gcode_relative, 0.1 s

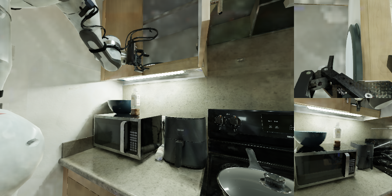R 699 45 661, 80 -61 0, -2 -2 -100, 88. Camera -28 -300 374, 90 44 5, 44 -90 1

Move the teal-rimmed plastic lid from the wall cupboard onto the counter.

G91 G1 X0.5 Y-0.2 Z-0.1
